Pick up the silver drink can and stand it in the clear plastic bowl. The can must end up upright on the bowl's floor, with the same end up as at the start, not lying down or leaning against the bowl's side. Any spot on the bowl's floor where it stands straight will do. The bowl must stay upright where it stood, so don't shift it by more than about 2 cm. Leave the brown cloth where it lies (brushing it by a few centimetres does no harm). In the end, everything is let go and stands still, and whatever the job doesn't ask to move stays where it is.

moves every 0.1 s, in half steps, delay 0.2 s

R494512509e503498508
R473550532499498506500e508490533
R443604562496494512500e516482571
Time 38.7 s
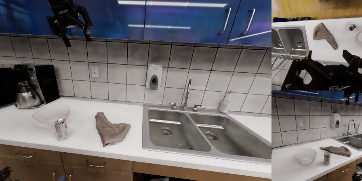C518 R446495354526596514404524514088e410431225

R406670590493494519500e521476614
R377728600492496524500e523476656
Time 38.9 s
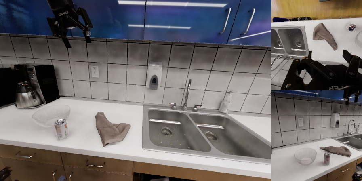C518 R445498355525596514404523513088e410431227

R403682575493498519500e516482629
R391706561492502520500e511492646
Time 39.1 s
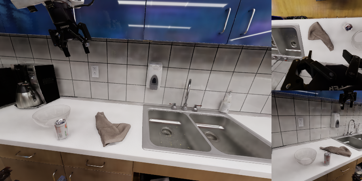C518 R438509361520597514402519510088e412429234

R381722541490504521500e505504658
R362752520488508522500e496518674
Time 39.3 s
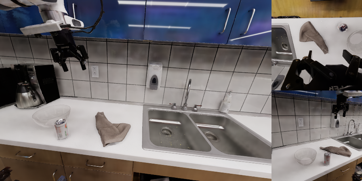C518 R430526367515598511401514508088e413428245

R396692507489508517500e495518633
R404690490490510514500e489528635
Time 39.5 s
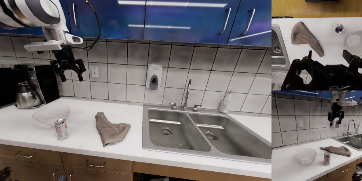C518 R421541370510599508401509508088e413428255

R418670478492512513500e486534620
R426656468493512512500e482536606
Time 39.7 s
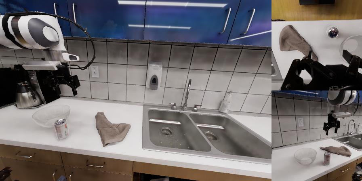C518 R412559369506600504401506509088e413429266

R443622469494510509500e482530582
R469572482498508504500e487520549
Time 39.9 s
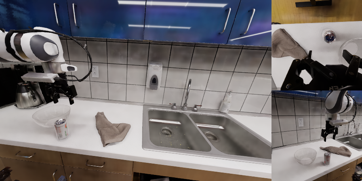C518 R406571367503600502401503510088e412432275

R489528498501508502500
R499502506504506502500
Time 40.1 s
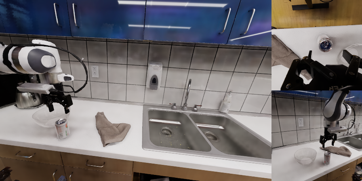C518 R402581364501600499401501511088e411434282

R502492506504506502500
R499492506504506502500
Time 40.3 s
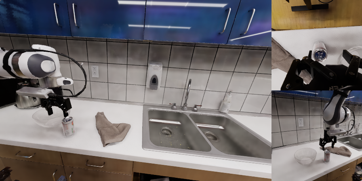C518 R401584364501600498401501512088e410435284

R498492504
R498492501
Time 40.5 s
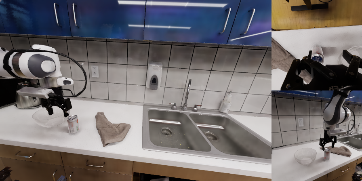C518 R401584364501600499401501513088e410435284

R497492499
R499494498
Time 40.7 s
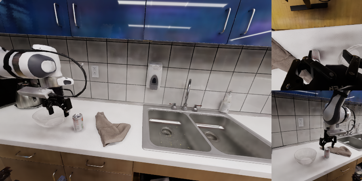C518 R401584364500600499401500514088e410435284

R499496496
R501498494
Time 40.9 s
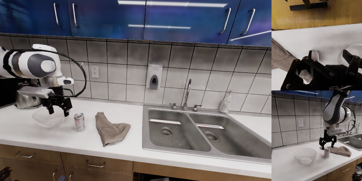C518 R401583365500600500401500515088e410435284

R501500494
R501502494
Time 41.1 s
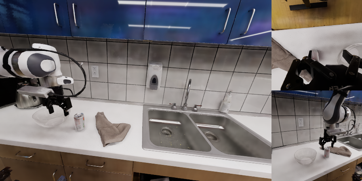C518 R401583365500600500401500515088e410435284

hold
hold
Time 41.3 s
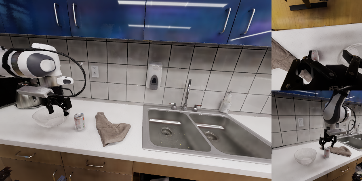C518 R401583364500600500401500515088e410435283

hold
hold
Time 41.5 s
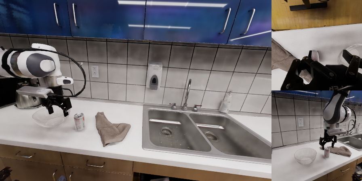C518 R401583364500600500401500515088e410435283

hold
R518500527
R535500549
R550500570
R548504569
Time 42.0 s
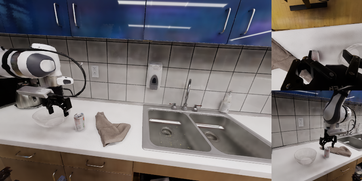C518 R402583365500600501401500516088e410435283

R547512567494496499500
R541516557493494500500
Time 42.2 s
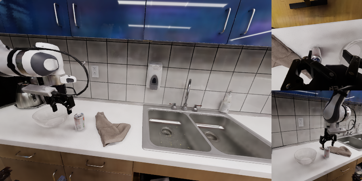C518 R405581369500600503401500517088e411435284

R534516552491494501500
R533516545491494501500
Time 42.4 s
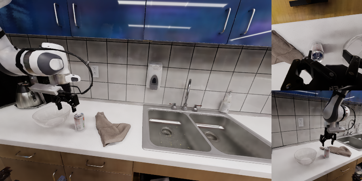C518 R408581373500600504402500517088e412436286

R528514539491494501500
R524514532491494501500
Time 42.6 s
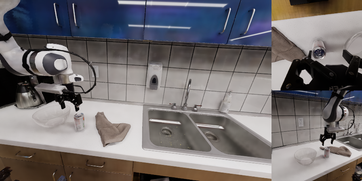C518 R410581376500600504401500517088e412437288

R521514527491494501500
R518514524491494501500
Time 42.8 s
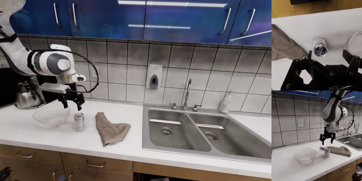C518 R412581379500600503401500517088e413438290

R518512524491494501500
R518512524491496501500
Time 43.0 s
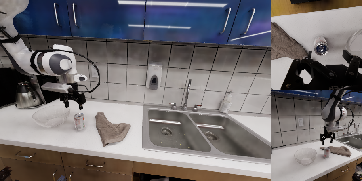C518 R413581380501600503401500517088e413439291

R518512519491496501500
R514512514491496501500
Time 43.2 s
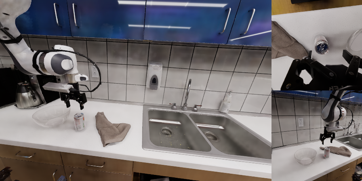C518 R413581382501600503401500517088e413439292

R511514509494494502500
R509512506494494502500
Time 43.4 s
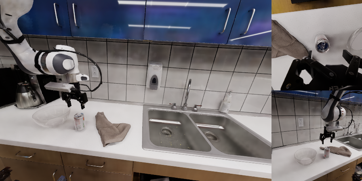C518 R414581383501600503401500517088e413439292

R509512506494494502500
R507512507494494502500
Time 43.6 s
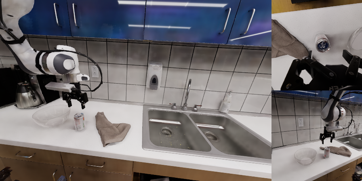C518 R414582383501600503401500517088e413440293

R506512506494496502500
R502508506
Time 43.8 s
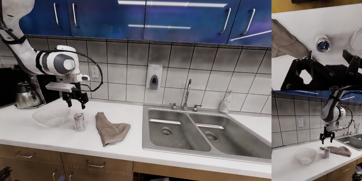C518 R415582383501600502401500516088e413440293

R498506504
R494502502
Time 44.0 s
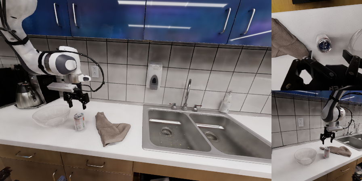C518 R416583383501600501401500515088e414440294

R494498499
R498496497
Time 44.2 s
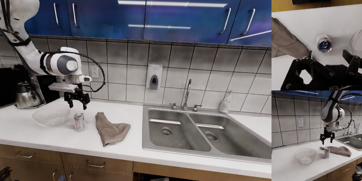C518 R416583384500600500401500515088e414441295

R501496497
R502496496
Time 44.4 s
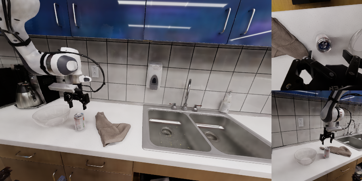C518 R415584384500600500401500514088e414441295

R501496497
R501496497
R501496497
R501496497
R501496497
R501520494
R503544493
R503566493
R502580496
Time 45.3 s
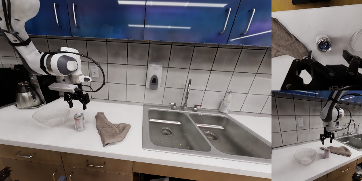C518 R415584384500600500401500514088e414441296

R502580503
R500574507
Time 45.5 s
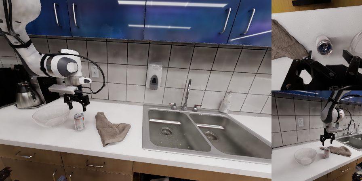C518 R416587382500600498401500515088e414442297

R499552510
R500542514
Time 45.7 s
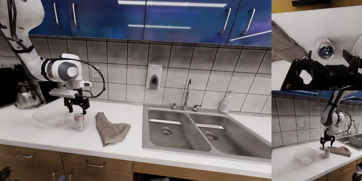C518 R416592382500600498401500515088e414445300

R501536516
R499534517
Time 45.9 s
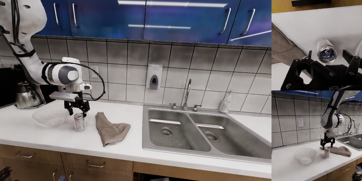C518 R416595381500600497401500515088e414446302

R499534517
R499536517
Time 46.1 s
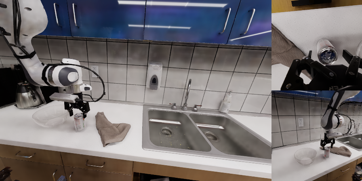C518 R416597381500600497401500515088e414447303

R499536517
R499536517
